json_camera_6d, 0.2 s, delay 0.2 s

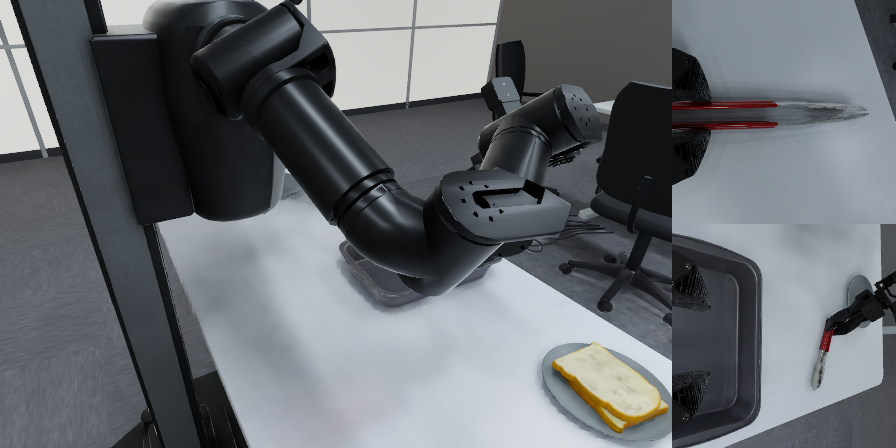R 238 -70 862, -33 25 91, 90 -22 38, 50. L -16 -79 1367, 57 71 41, 2 49 -87, 22. Camera 624, 0 -87 -49
{"right": {"position": [0.238, -0.070, 0.862], "rotation": [-0.296, -0.943, 0.150, 0.897, -0.220, 0.384], "gripper": 0.050}, "left": {"position": [-0.016, -0.079, 1.367], "rotation": [0.822, -0.503, -0.266, 0.017, 0.489, -0.872], "gripper": 0.022}}

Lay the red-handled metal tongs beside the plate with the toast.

{"right": {"position": [0.238, -0.070, 0.862], "rotation": [-0.295, -0.944, 0.149, 0.897, -0.220, 0.384], "gripper": 0.050}, "left": {"position": [-0.017, -0.086, 1.363], "rotation": [0.824, -0.502, -0.263, 0.018, 0.488, -0.873], "gripper": 0.000}}
